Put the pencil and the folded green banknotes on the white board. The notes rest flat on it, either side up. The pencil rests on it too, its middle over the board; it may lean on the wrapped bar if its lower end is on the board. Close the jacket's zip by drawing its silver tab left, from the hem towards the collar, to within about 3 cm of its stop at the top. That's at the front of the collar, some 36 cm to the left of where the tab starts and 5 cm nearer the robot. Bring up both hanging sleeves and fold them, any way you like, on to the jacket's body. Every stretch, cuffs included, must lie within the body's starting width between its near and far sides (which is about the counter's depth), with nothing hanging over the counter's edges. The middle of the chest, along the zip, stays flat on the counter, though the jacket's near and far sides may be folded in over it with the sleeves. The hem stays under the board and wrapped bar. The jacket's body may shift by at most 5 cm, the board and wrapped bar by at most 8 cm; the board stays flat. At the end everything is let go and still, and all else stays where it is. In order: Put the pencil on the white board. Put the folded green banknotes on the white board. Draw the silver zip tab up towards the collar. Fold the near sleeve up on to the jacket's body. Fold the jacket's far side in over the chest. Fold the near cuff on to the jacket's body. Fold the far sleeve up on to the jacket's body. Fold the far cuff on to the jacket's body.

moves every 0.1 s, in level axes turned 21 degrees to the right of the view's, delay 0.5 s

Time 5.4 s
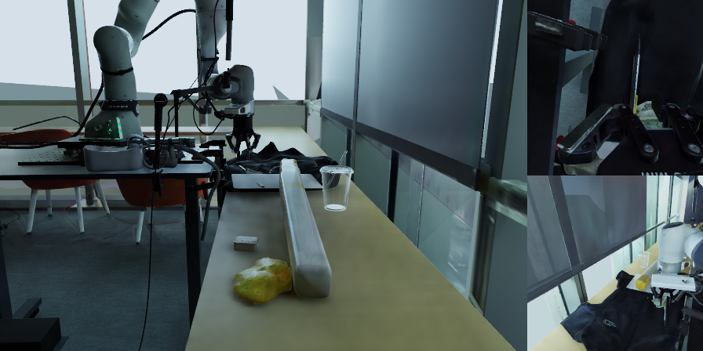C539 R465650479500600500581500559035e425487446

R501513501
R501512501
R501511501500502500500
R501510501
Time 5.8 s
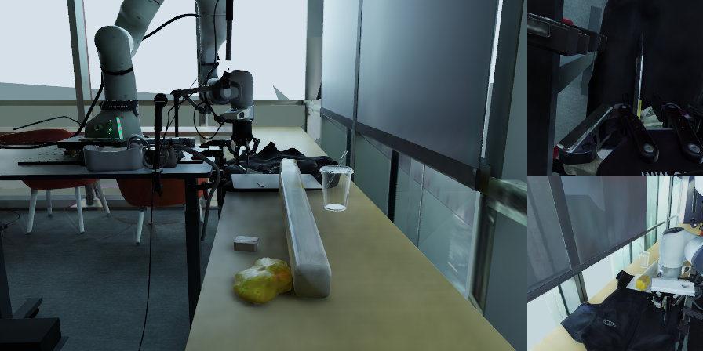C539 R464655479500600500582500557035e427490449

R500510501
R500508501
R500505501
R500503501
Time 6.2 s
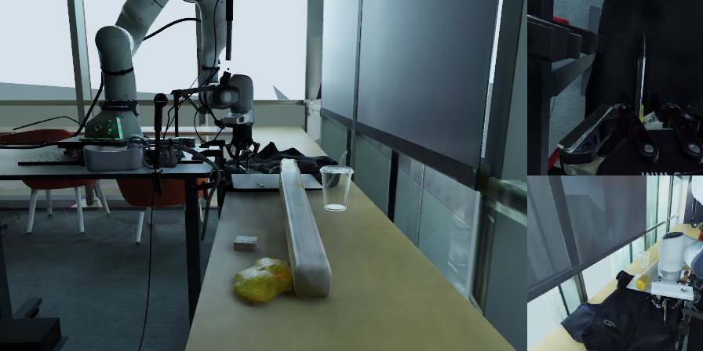C539 R464659479500600500583500556035e429494451

R501501500
hold
hold
R500500500500501500464
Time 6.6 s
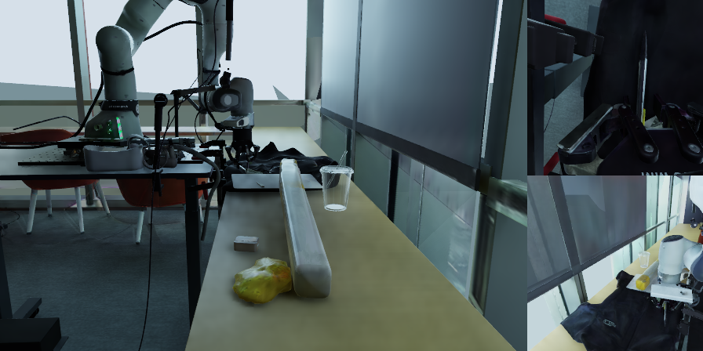C539 R464662479500600500583500556035e430496452

R499500500500501500464
R500500501500501500467
R503499503500500499477
R504498503500500499481
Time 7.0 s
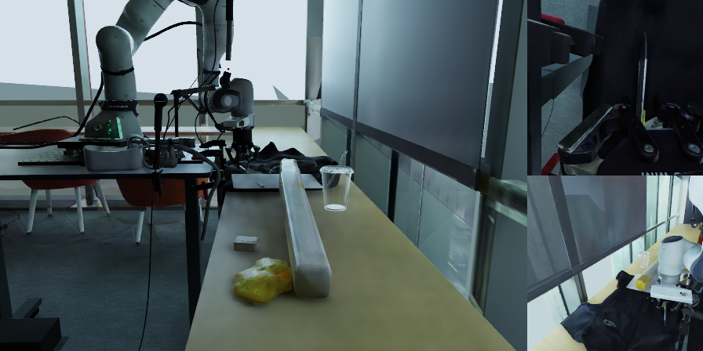C539 R464662479500600500583500556035e430496452

R504498503501500499481
R504498503501500499482
R504498503
R504498503
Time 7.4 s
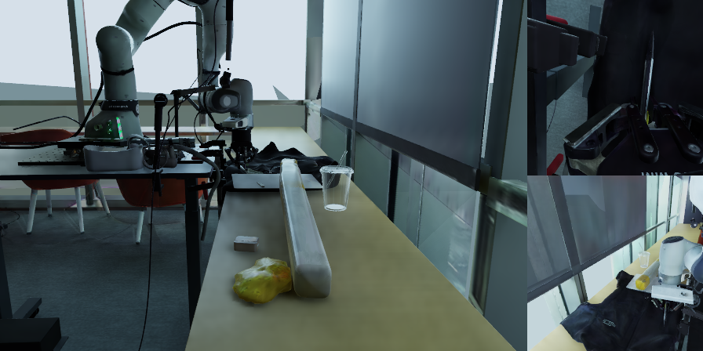C539 R463663478499600499584501555019e430496453

R504498503
R504498503
R504498503
R504498503
R504498503
R504498503
R504498503
R504498503
R504498503
R504498503
R504498503501500499514
R504497503501500499510
R504496504501500499510
R503495502
R502496501
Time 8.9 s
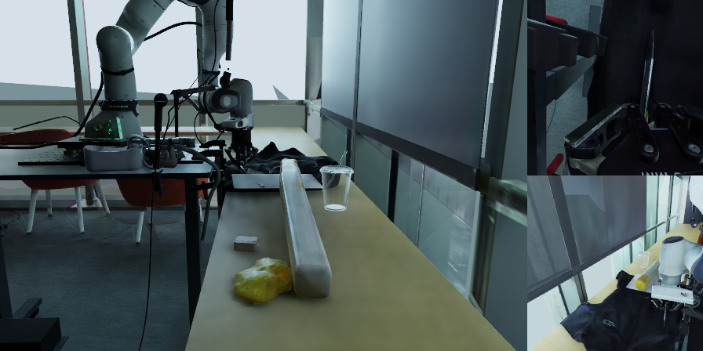C539 R463663478499600499584501555018e430496453

R502496501
R502496501
R502496501
R502496501
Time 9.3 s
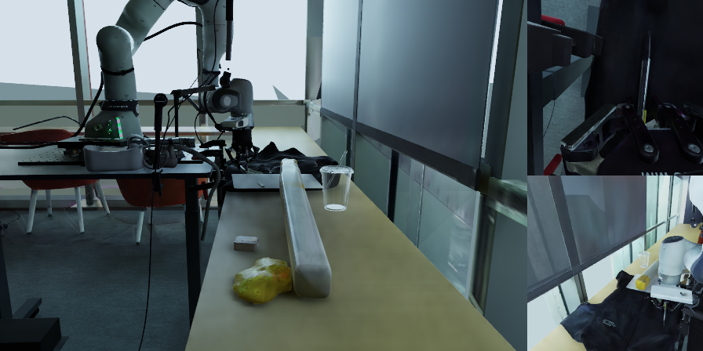C539 R464662478500600500584500555028e430496453

R502496501
R502496501
R502496501
R502496501
R502496501
R502496501
R501496501500500500472
R501496501500500500472
R502496502500500500474
R503497502501500500480
R503497502501499500482
R502497502500499500482
R502497502500499500482
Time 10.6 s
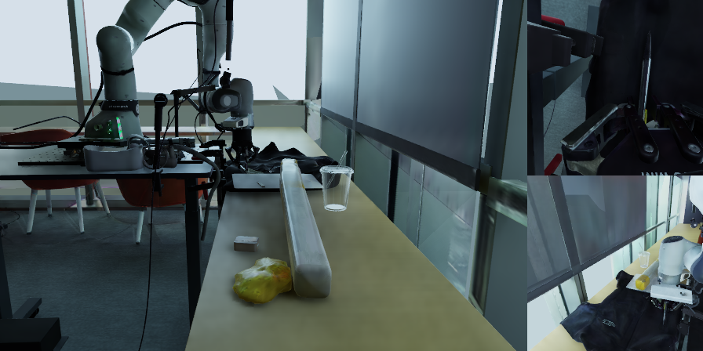C539 R464662478500600499584500554023e430496453

R502497502
R502497502
R502497502
R502497502
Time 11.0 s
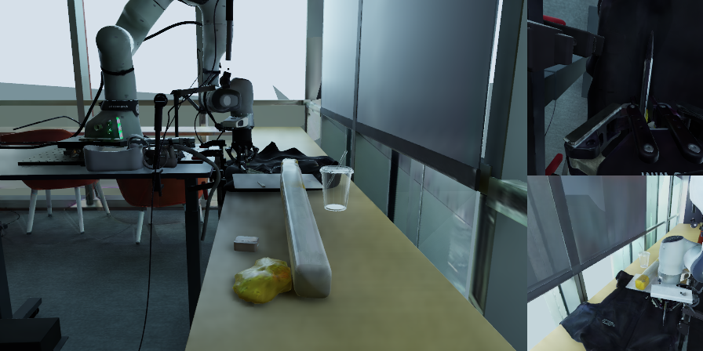C539 R464662478500600500584500554018e430496453

R502497502
R502497502
R502497502
R502497502
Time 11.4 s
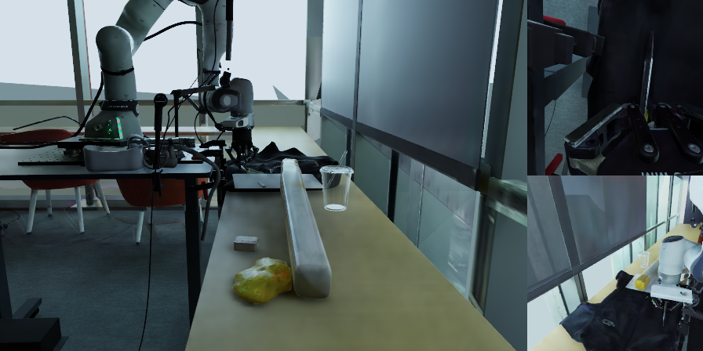C539 R464662478500600500584500554018e430496452

R502497502
R502497502
R502497502
R502497502
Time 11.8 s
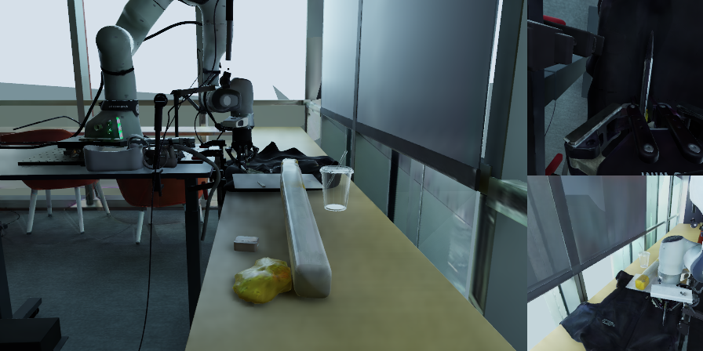C539 R464662478500600500584501554018e430496452

R502497502500500500514
R502496502500500500507
R502495502500500500507
R501494501
R501496501
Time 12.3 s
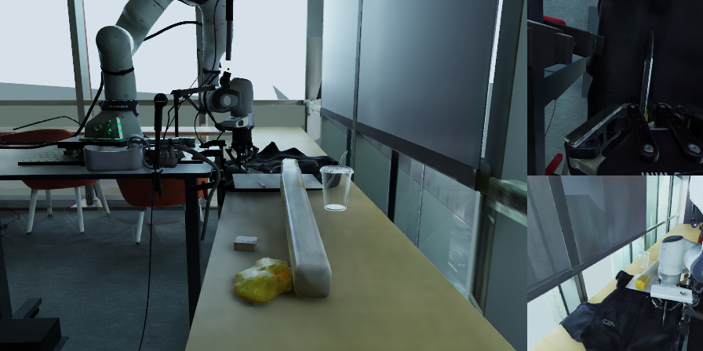C539 R464662478500600500584501554018e430496452

R501497501
R500497501
R500498501
R500498500
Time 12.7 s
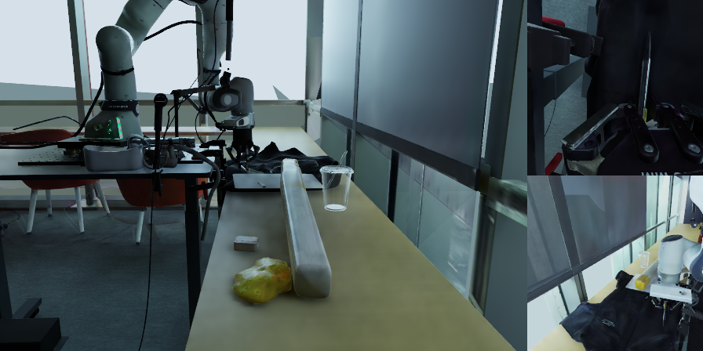C539 R464661479500600499584501554025e430495452

R500498500
R500498500
R500498500
R500496501
R501494501
R501494501
R501495501
R501496501
R501496501
R500497501
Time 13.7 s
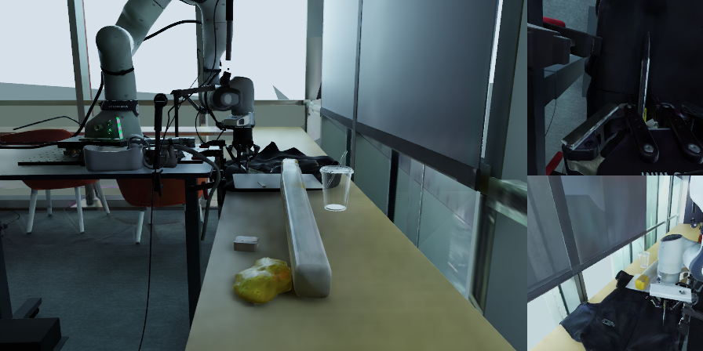C539 R464661479499600499584501554025e429495452

R500497501
R500497501
R500497501
R500497501501499499475
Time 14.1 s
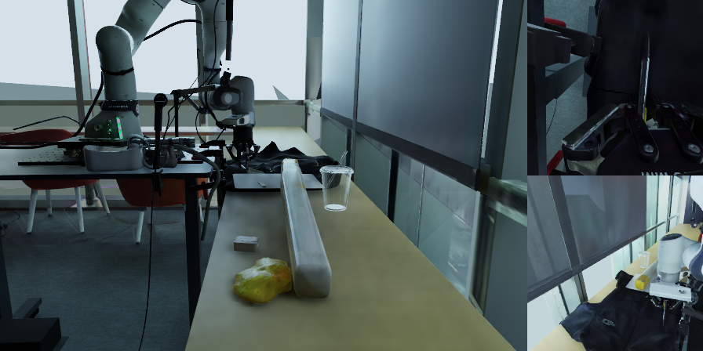C539 R464660479499600499584501554025e429494452

R500497501501499499475
R501497501501499499478
R502497501501499499481
R502497501501499499482
R502497501501499499482
R502497501
R502497501
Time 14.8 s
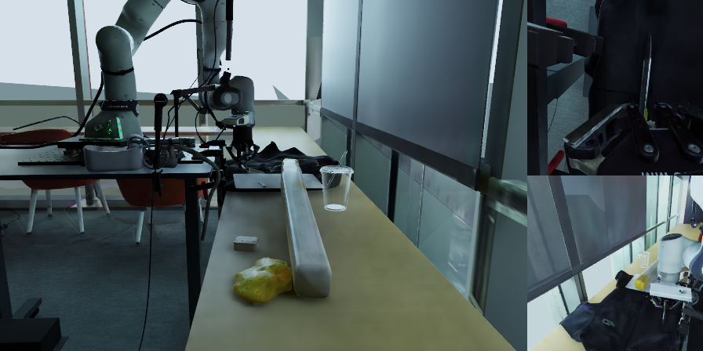C539 R464660479499600499584501554019e429494452

R502497501
R502497501
R502497501
R502497501
R502497501
R502497501
R502497501
R502497501
R502497501
R502497501
R502497501501499499524
R502497501501499499524
R502497501501499499524
R500499499500500499516
R496503497500500500507
R493506495
R491508494
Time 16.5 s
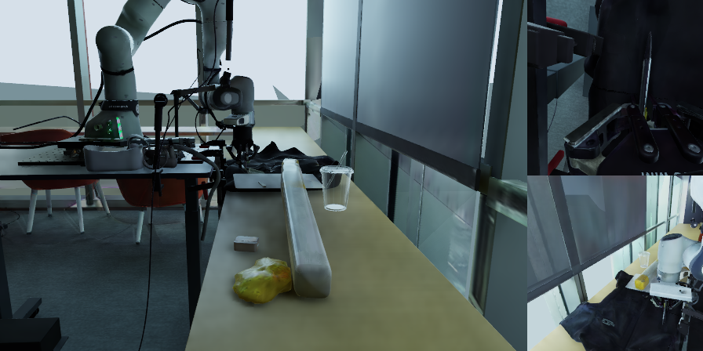C539 R464660479499600499584501554022e429494452

R492507495
R495507496
R498505498
R500504499
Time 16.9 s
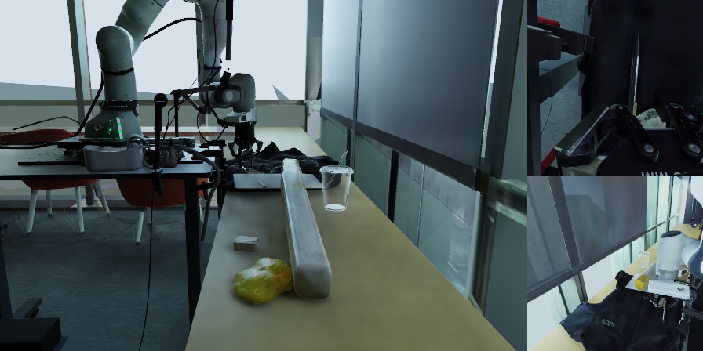C539 R467658480501600500584499555042e428493451

R501502500
hold
R501500502
R501500502
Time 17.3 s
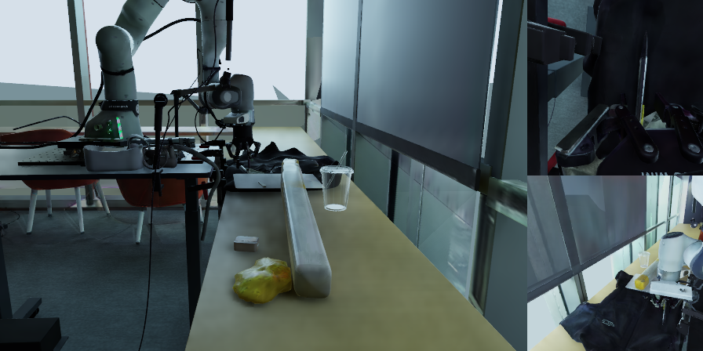C539 R464659479500600500584500555042e429493451

hold
hold
R502500500
hold
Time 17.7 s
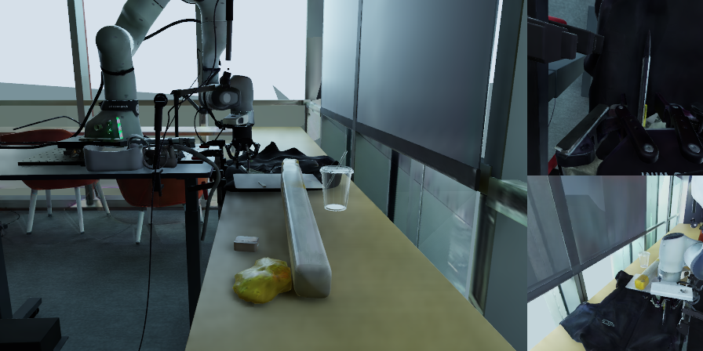C539 R464660478500600500584500555042e429494452

hold
hold
hold
hold
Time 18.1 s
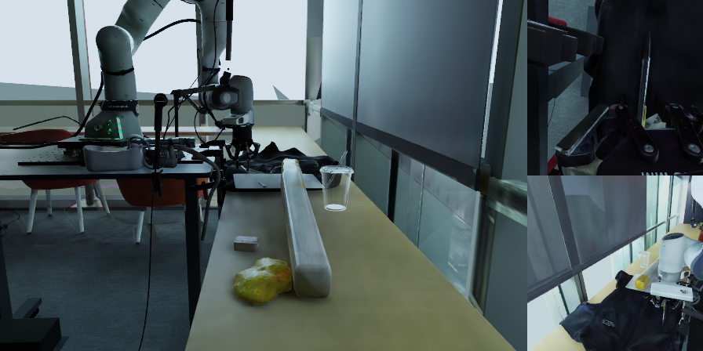C539 R464660479500600500584500555042e429494452

R500500500500500501460
R500500500500500501460
R500500500500500501460
R499500500500500501471
R502499502500500500480
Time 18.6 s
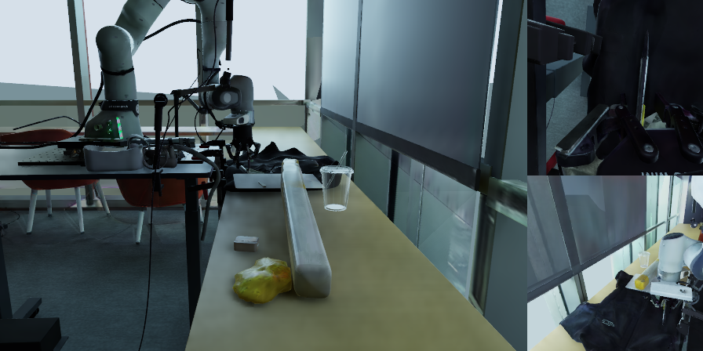C539 R465660479501600500584500555042e429494452

R502499502500500500481
R501499502500500500482
R501499502500500500482
R502499502
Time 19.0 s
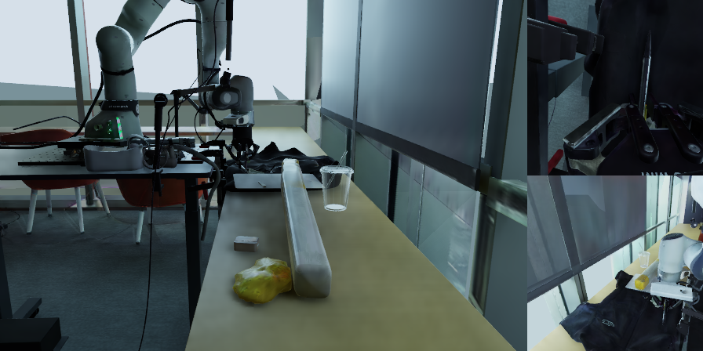C539 R464660478500600499584500555020e429494452

R502499502
R502499502
R502499502
R502499502
R502499502
R502499502
R502499502
R502499502
R502499502
R502499502
R502499502
R501499501500500500514
R501499500500500500508
R501496500500500500508
R499493499
R500493500
R502492501
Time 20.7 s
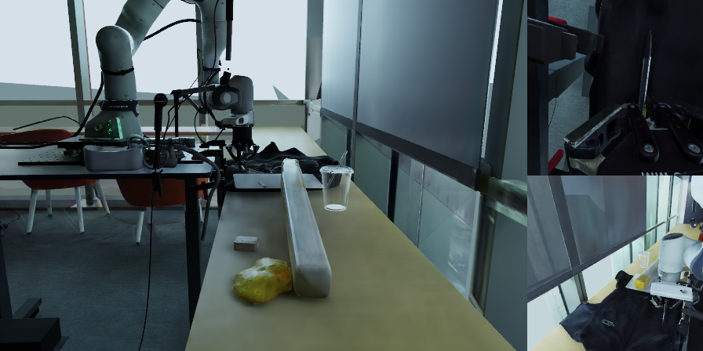C539 R464660478500600499584501555018e429494452

R504492502
R506492504
R506493504
R506494504
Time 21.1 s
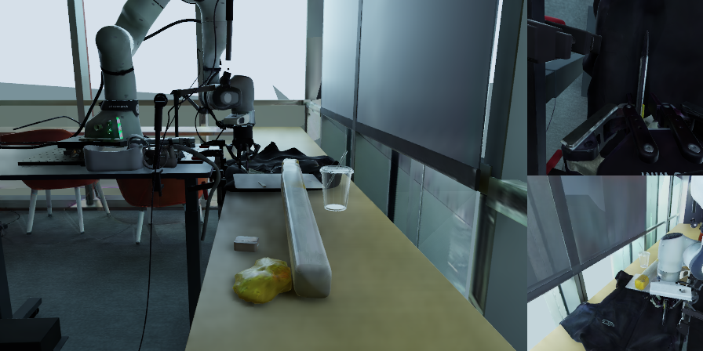C539 R465660479500600500584500554026e429494451

R506497504
R506500504
R506503504
R506504504
